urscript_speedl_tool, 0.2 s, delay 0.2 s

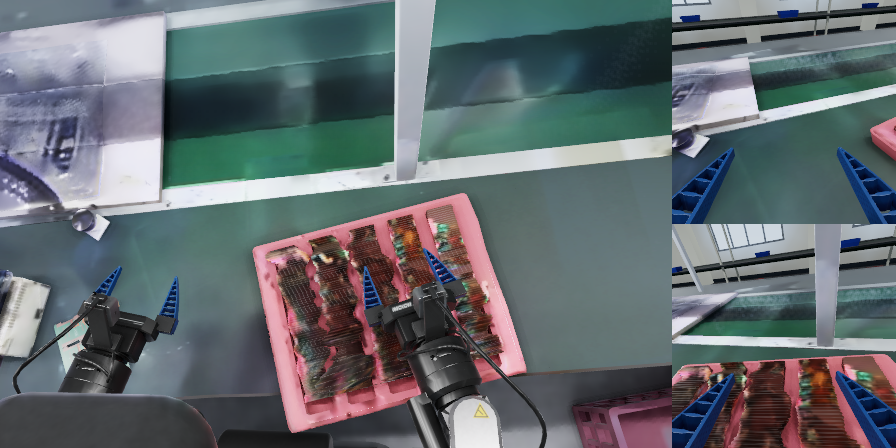R 20 873 199, -33 27 91, 94 12 31, 101. L -417 884 186, 18 29 94, 98 3 -19, 101. Camera 987, -9 95 30, 100 9 0

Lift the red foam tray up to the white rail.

speedl(in_tool([-0.001, 0.074, -0.018, 0.37, -0.43, 0.29]), a=5) # right
rq_move(0) # right
speedl(in_tool([0.000, 0.000, 0.000, 0.00, 0.00, 0.00]), a=5) # left
rq_move(0) # left
